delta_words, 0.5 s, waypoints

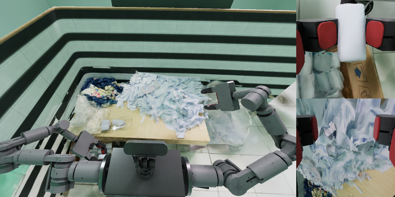R 463 807 647, -14 82 55, 19 57 -80, 106. L -367 1189 314, 58 79 -21, -16 -14 -98, 12. Camera 1471, 0 78 63, 100 -1 0

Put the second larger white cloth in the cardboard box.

R right 0 tipaway 0 L left 51 down 138 away 41 tipaway 8 ccw 6 tipleft 8 close 9
